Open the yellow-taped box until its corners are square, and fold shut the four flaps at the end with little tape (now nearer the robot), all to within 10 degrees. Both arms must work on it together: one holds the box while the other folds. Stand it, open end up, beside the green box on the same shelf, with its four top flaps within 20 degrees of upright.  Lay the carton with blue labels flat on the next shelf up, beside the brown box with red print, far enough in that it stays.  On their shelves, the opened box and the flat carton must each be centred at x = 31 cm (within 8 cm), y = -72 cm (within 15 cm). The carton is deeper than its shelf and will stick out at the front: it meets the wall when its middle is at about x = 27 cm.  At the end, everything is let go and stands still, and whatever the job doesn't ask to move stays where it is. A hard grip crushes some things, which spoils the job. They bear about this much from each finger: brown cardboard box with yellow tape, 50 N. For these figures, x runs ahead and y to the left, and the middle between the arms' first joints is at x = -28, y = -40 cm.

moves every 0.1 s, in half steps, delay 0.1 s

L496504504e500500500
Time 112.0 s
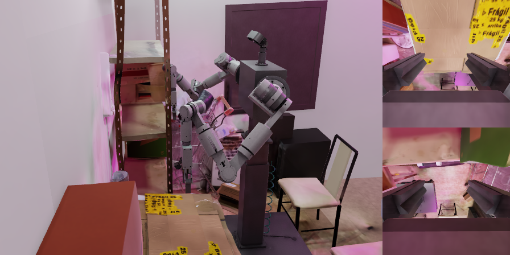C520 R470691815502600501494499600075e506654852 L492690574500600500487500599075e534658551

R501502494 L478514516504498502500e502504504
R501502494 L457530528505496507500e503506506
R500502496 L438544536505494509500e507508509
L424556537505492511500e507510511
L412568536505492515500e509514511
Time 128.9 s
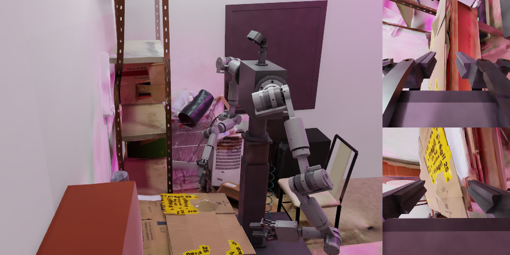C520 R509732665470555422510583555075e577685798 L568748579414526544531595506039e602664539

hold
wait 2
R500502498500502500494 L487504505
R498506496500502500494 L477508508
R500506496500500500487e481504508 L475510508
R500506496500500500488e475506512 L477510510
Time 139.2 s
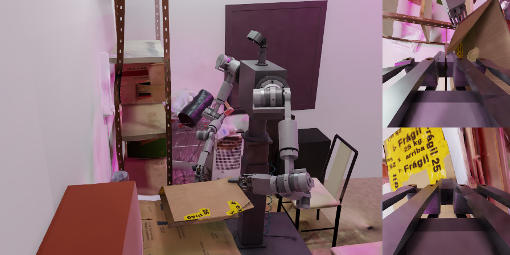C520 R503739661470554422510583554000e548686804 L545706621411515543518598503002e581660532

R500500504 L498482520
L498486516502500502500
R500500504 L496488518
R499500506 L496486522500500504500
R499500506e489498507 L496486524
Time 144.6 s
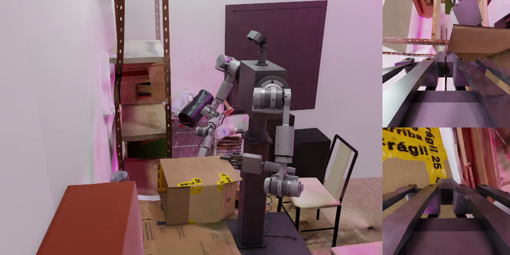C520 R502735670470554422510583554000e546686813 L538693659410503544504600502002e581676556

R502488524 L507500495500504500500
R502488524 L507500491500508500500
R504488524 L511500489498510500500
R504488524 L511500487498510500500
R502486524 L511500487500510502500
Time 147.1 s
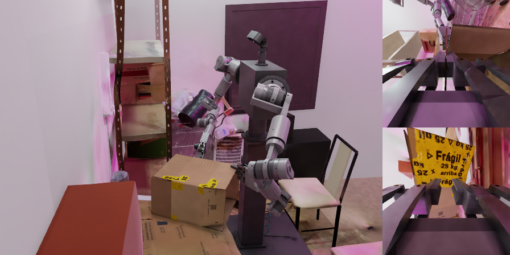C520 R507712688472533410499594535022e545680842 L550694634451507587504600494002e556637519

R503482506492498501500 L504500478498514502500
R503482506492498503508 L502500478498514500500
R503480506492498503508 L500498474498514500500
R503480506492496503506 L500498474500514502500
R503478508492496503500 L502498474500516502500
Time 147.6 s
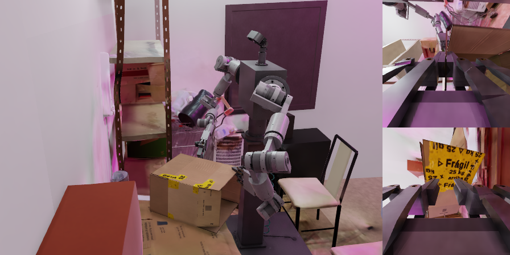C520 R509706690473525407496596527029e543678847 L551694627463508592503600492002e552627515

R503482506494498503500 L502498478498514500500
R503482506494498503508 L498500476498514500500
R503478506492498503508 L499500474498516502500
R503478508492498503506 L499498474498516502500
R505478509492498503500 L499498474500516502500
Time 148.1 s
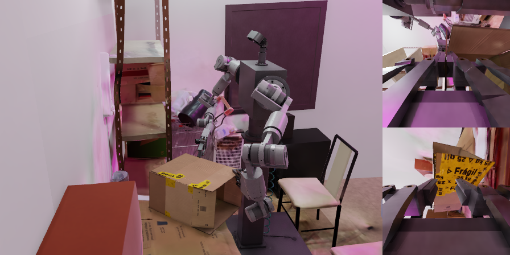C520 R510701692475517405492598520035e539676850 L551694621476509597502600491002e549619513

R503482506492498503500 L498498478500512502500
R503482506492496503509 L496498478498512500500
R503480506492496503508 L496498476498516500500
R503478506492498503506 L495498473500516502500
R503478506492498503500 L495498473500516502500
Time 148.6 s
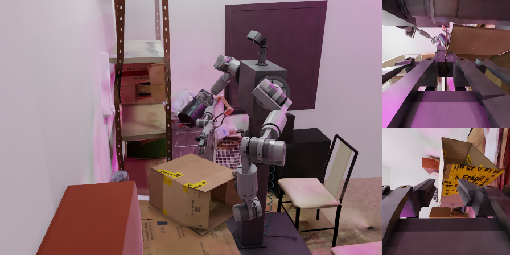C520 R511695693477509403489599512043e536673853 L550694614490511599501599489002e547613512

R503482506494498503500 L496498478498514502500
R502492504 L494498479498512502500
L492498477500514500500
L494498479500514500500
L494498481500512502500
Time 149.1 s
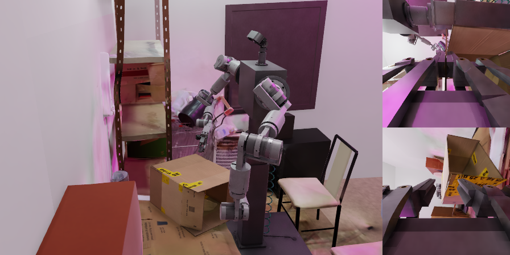C520 R512692694478505403487599508043e536672854 L548694608502512599500599488002e544609513

L496498483500510502500
L495498485498510502500e473494511
L497500490498508502500e471494513
L493500491500506502500
L497500490500506500500
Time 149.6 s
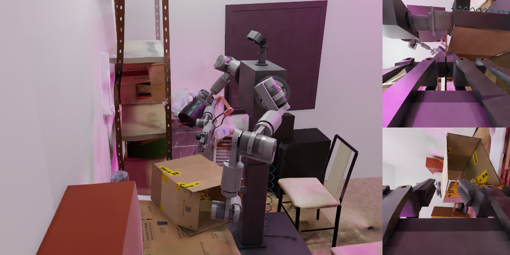C520 R512692694478505403487599508043e536672854 L547694603511514599499599487002e540608515

L497500490500506500500
L497500492500506502500e474502516
L497502492500506502500e468502517
L497502494500506500500
L499500494
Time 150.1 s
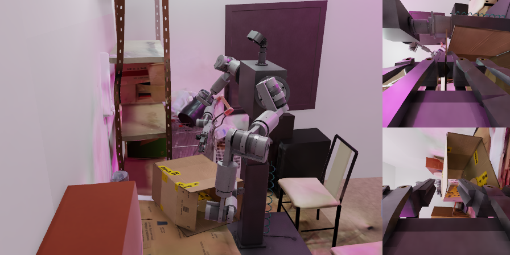C520 R512692694478505403487599508043e536672854 L546694601516514598498599486002e535608518

L499500494500504500500
L499500494e472502517
L498500496500504500500e468502521
L496500498
L498500496500504500500
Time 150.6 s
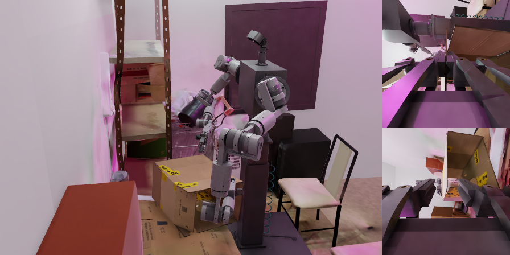C520 R512692694478505403487599508043e536672854 L545694600519514597498599486002e530608521

L501500494
L500500496500504502500e474504520
L500500496e467504525
L496500498
L498500496500504500500
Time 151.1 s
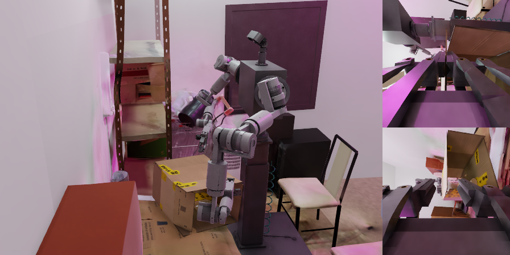C520 R512692694478505403487599508043e536672854 L544694599521514597497599486002e525609524

L500500496
L500500496e476508522
L500500496500502500500e469508527
L498500498
hold
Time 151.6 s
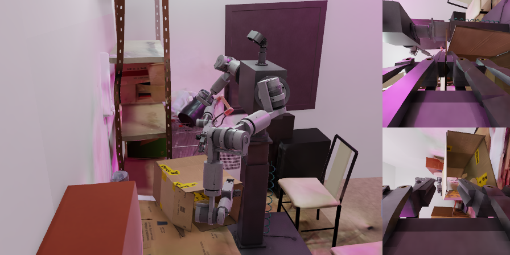C520 R512692694478505403487599508043e535673854 L544695597523514596497599486002e521610528

hold
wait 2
R496502483e489504485
R483508444500496498500e471516447
R472512399498494496500e451524405
R464506368500494504500e442522374
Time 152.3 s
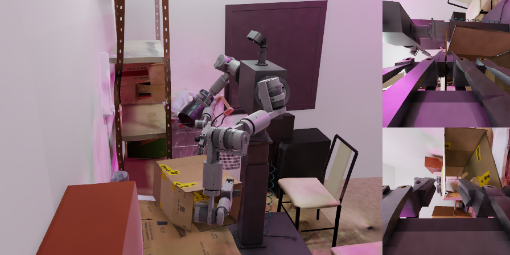C520 R509694686480505402489599508043e531674847 L544695597524514596497599486002e521610528

R469498360500494502500e440512368
R475490379500494504500e451502385
R487490422e471498425
R497494468e493500471
R501498494
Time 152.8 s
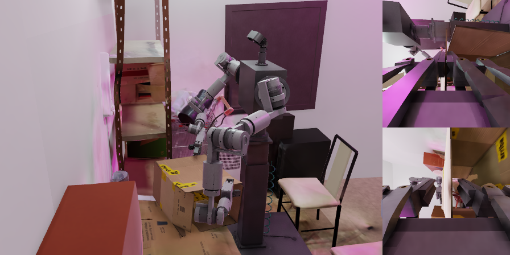C520 R503692658484504401487599506043e519676820 L544695597524514596497599486002e521610528

hold
hold
hold
R500500500502500500492
R500500500502500500492
R498500500500500500485
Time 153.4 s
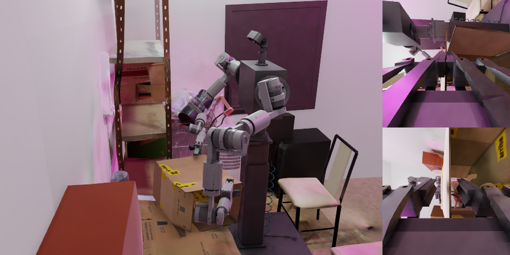C520 R503693658484505401487599508038e519676820 L544695597524514596497599486002e521610528

R500502500500500500485
R500500500500500500485
R500500500500500500486
R500500500500500500489
R500500500500500500491
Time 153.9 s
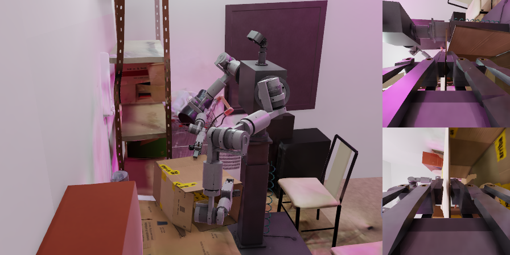C520 R503693658484505401487599508009e519676820 L544695597524514596497599486002e521610528

R500500500500500500495
hold
hold
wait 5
L500500500500500500526
L500500500500500500526
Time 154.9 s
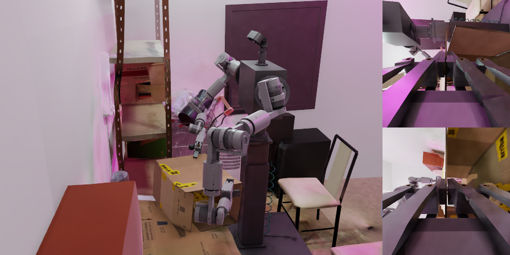C520 R503693658484505401487599507002e519676820 L544695597524514596497599486005e521610528

L500500500500500500520
hold
hold
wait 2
L497498490
L494496477
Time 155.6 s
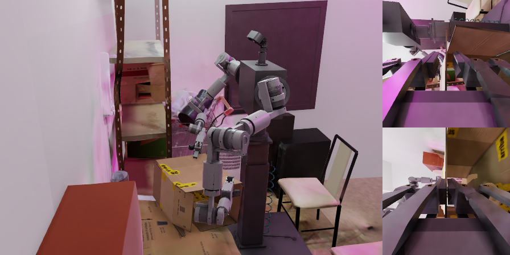C520 R503693658484505401487599507002e519676820 L544695597524514596497599486027e521610529

L493496473
L493496473e487510515
L495496473e484512519
L496498483
L496496483
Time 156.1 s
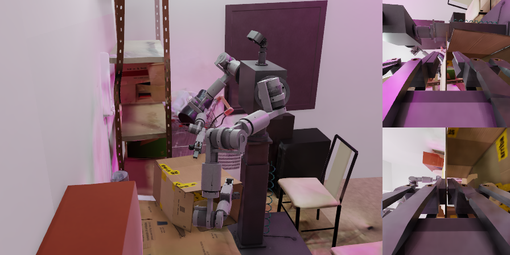C520 R503693658484505401487599507002e519676820 L542693590524514596497599486027e519611530

L494494477
L494494475e493508507
L496494480e491508511
L496494483
L496494483
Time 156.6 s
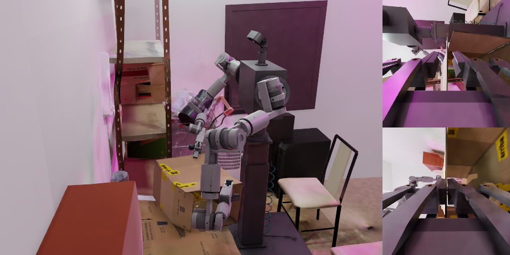C520 R503693658484505401487599507002e519676820 L541692585524514596497599486027e519612531

L497496488
L493480469
L487464447e503492494
L491478465e498500502
L497496494
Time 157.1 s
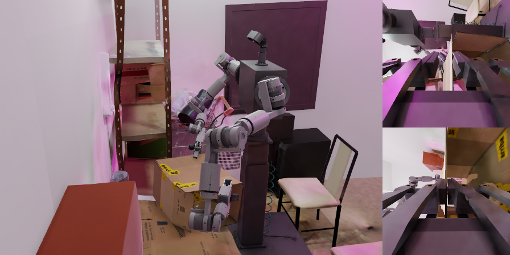C520 R503693658484505401487599507002e519676820 L539687577524514596497599486027e520611529

hold
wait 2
L494508501500498500500e500506502
L478530502494492501500e504514500
L456556502488482503500e506520501
L436578500485472505500e512532499
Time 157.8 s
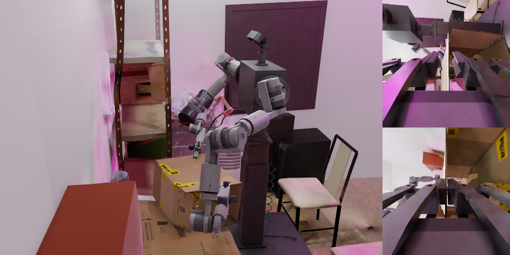C520 R503693658484505401487599507002e519676820 L535691576519517597497599483027e520613530

L420592494483466504500e516542500
L411598483482462502500e518544500
L404600473482458502500e522544498
L405594461482456504500e526544499
L410582451485458505500e526542499
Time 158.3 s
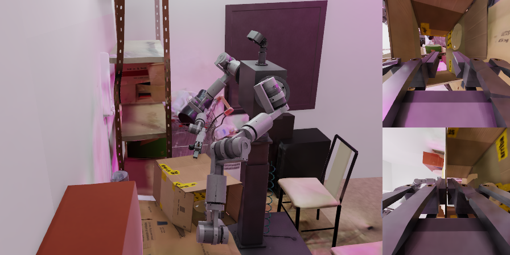C520 R503693658484505401487599507002e519676820 L511716572484533593502594467027e525624529

L419568448490460503500e528540499
L436554452490466501500e524530498
L456538460494474501500e518522498
L472522473498484502500e512516499
L493510489e504506500
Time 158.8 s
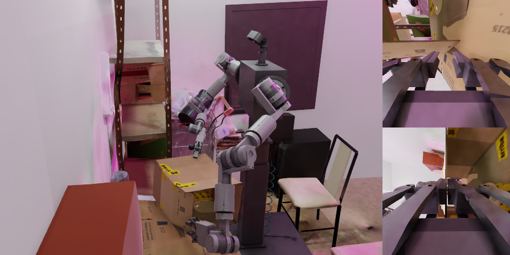C520 R503693658484505401487599507002e519676820 L493730560456540580511591461027e531632529

hold
hold
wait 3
L491498509500500500494
L484496519500500500494
L480494522500500500487
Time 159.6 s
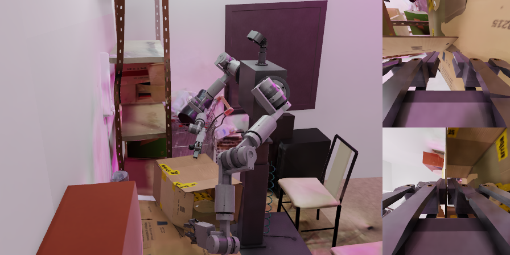C520 R503693658484505401487599507002e519676820 L491731560454540579512591461023e531632529

L480494520500502500491
L482494516500502500495
L488494519500500500493
L492492523500500500495
L492490525500500502495
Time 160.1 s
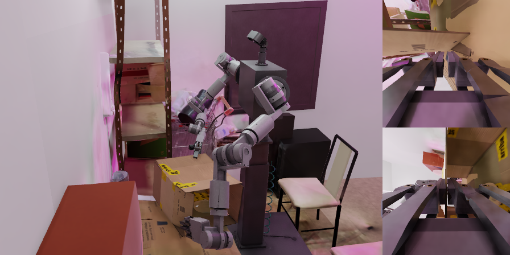C520 R503693658484505401487599507002e519676820 L487729566455540580512591461003e526629531

L492492519
L505494515
L514492517
L518490518
L516490518
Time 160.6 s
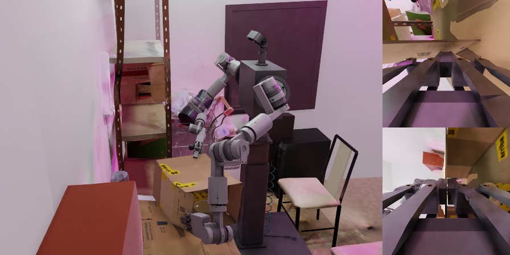C520 R503693658484505401487599507002e519676820 L488727572454539580511592461000e524625531

L513494513
L511494515
L510492521
L510490523
L510490523
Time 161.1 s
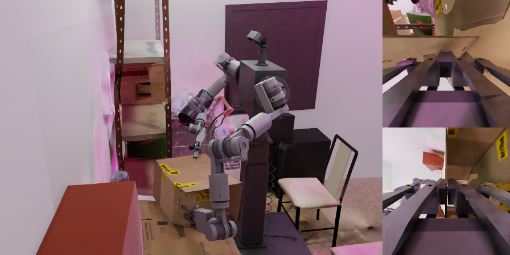C520 R503693658484505401487599507002e519676820 L492726577454539580511591461000e522621531

L508492519
L504492518
L504492522
L501490526
L501490526
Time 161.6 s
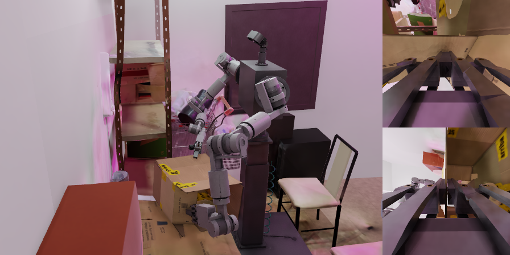C520 R503693658484505401487599507002e519676820 L494723583454539580511591461000e521618530

L500492520
L498492520
L496492522
L494492522
L496492518
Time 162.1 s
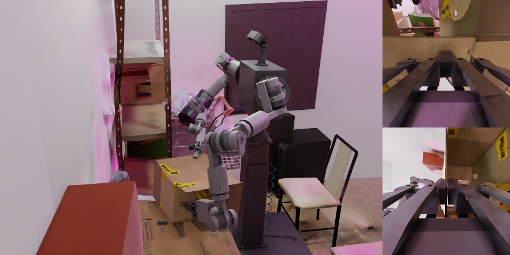C520 R503693658484505401487599507002e519676820 L493721588454539580511591461000e519615531

L496492516
L496494516
L497496510
L510482483
L524470458
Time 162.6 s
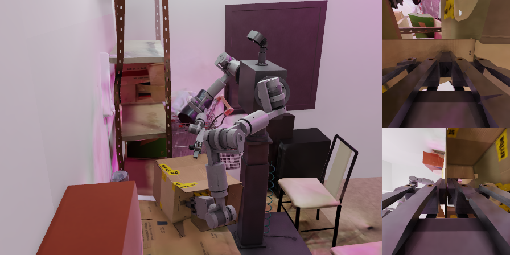C520 R503693658484505401487599507002e519676820 L493719591455540580511591461000e518612531

L515480471
L503494494
hold
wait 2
L504502502e500502500
L514512505e500514504
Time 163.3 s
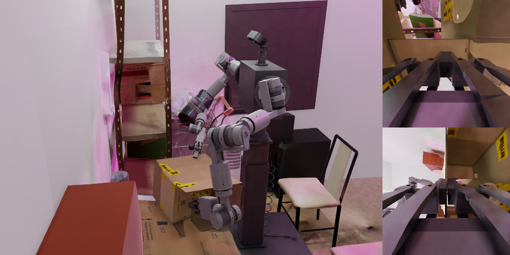C520 R503693658484505401487599507002e519676820 L496717586454540579511591460000e521610528

L527522507502500500500e503532506
L543532510504498498500e509550509
L561540514506498499500e515566509
L575544517506498499500e525578510
L587548516506494499500e537586512
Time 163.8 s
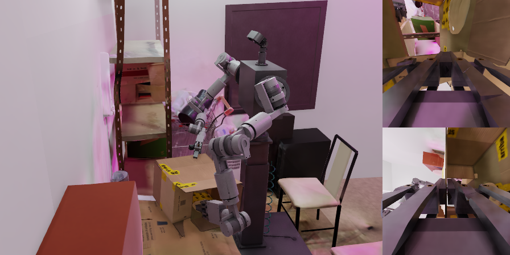C520 R503693658484505401487599507002e519676820 L507724589454537580511592464000e524622530

L597548517508490501500e551596511
L607544516508488499500e565598510
L615540511506486499500e577592509
L620534506504482498500e590586509
L618528501502480498500e598578507
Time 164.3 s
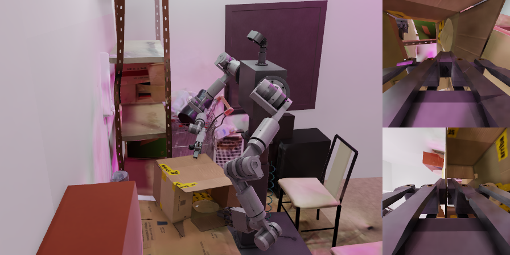C520 R503693658484505401487599507002e519676820 L533735593445532577513595471000e540646533

L613520497500480498500e602566508
L605512494498480498500e598552507
L593508491498480498500e592540507
L577504489496484498500e580528506
L559500492496488500500e558518504
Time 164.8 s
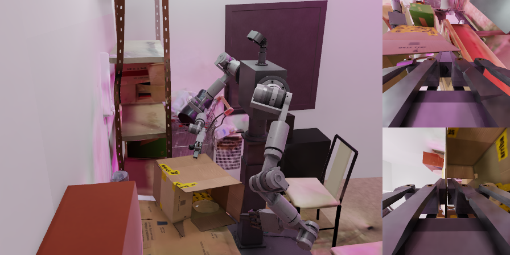C520 R503693658484505401487599507002e519676820 L560739592432532566519594473000e564660535

L535498493498492500500e538510504
L514500497e514504501
hold
hold
hold
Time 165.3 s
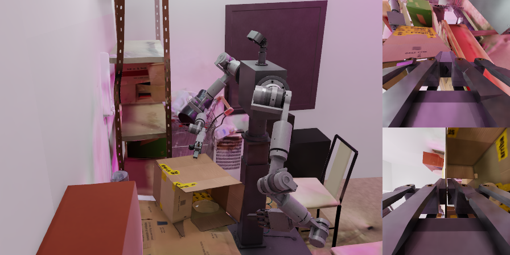C520 R503693658484505401487599507002e519676820 L566739591429533562520594472000e571663535

hold
L493500509
L488498521
L486498525
L486500525
L486500525
L486498525
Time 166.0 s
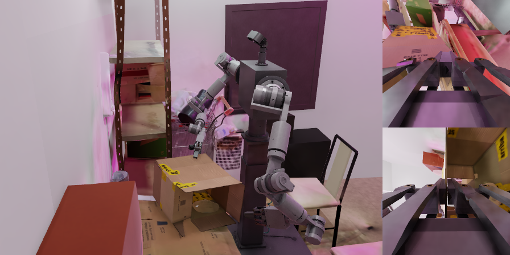C520 R503693658484505401487599507002e519676820 L563738596429533562520594472000e568663536

L488498519
L486498519
L484498521
L482498522
L482496522
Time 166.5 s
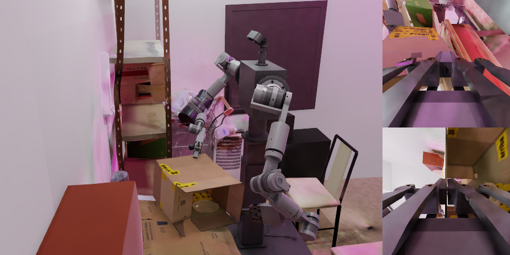C520 R503693658484505401487599507002e519676820 L559738601429533562520594472000e564663538

L482496520
L489498515
L486494501
L481490490
L477490486
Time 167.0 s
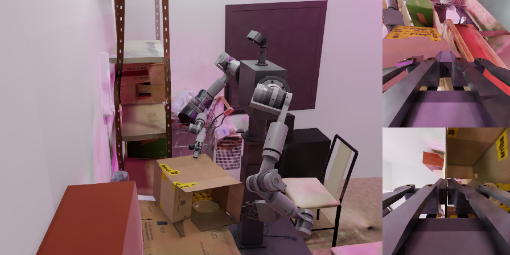C520 R503693658484505401487599507002e519676820 L555736605429533562520594473000e560662538

L477490488
L485492492
L482492494
L476490494
L475490494
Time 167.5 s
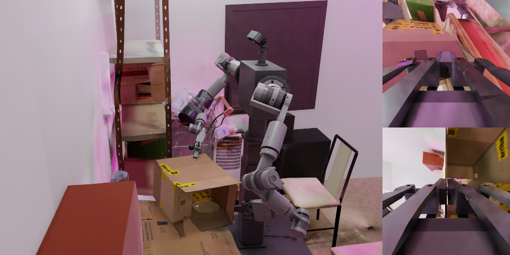C520 R503693658484505401487599507002e519676820 L549734603428533562520594473000e556658535

L475490494
L482492496
L482492500
L478490502
L474488503
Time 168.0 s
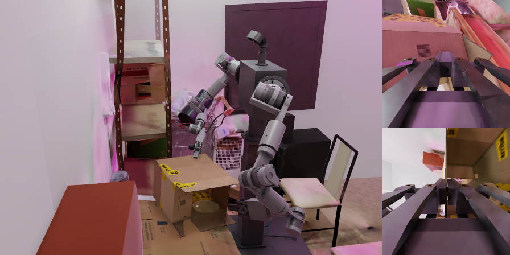C520 R503693658484505401487599507002e519676820 L543731602428533562520594473000e552654533

L474488503
L482492502
L481492506
L479490510
L477490512
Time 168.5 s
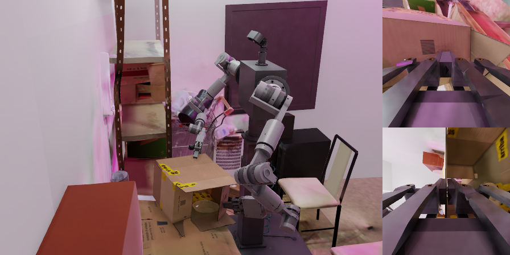C520 R503693658484505401487599507002e519676820 L538729603428533562520594473000e548651532

L477490512
L483492508
L487492509
L487492513
L487492513
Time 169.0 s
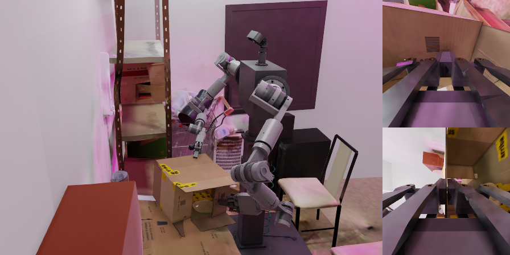C520 R503693658484505401487599507002e519676820 L533726606429533562520594473000e544648532

L487492511
L489492509
L491494509
L491494509
L493496505
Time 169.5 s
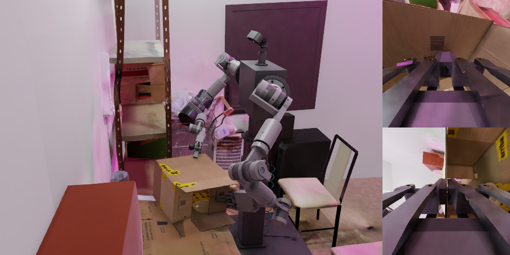C520 R503693658484505401487599507002e519676820 L530725609429533562520594473000e542646532

L507488487
L517476469
L512486479
L503498494
hold
